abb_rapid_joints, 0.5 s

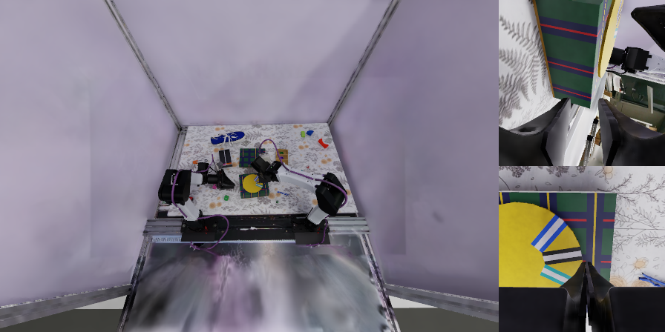R joints 51 93 66 -40 20 40, 247 -56 91, 49 7 -87, 13 -99 -1, 0. L joints -3 98 31 3 70 -30, 223 129 61, 11 -95 -31, 6 -30 95, 26. Camera -169 10 958, 50 2 -86, 0 -100 -2
T_ROB_R: MoveAbsJ [50.7,93.3,65.9,-40.0,19.6,39.5], vmax, fine, tool0;
T_ROB_R: g_MoveTo 0.0;
T_ROB_L: MoveAbsJ [-2.9,97.6,30.8,3.3,70.0,-29.6], vmax, fine, tool0;
T_ROB_L: g_MoveTo 26.0;

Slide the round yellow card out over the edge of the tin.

T_ROB_R: MoveAbsJ [50.2,94.3,62.6,-36.0,19.9,39.4], vmax, fine, tool0;
T_ROB_R: g_MoveTo 0.3;
T_ROB_L: MoveAbsJ [-6.9,98.1,29.4,14.9,67.4,-39.1], vmax, fine, tool0;
